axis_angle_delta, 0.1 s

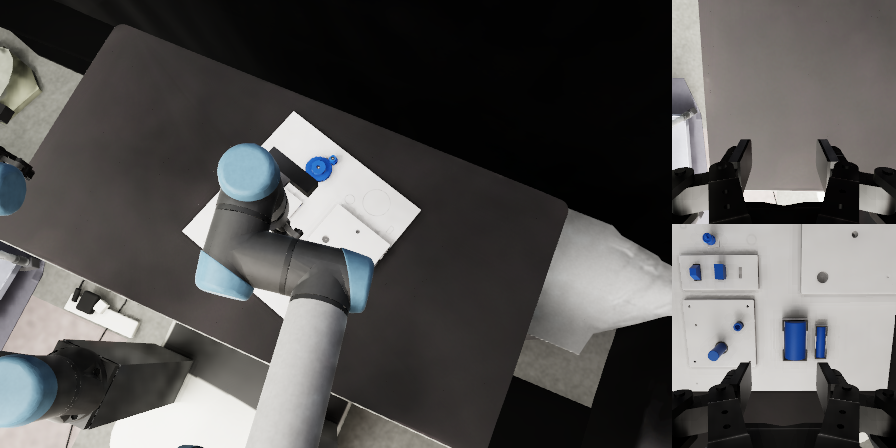R 434 -45 229, 0 0 -100, -30 -95 0, 45. L 350 480 185, 0 0 -100, 0 -100 0, 44. Camera 269 -231 1130, 22 9 -97, 39 -92 0

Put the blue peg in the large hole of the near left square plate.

done
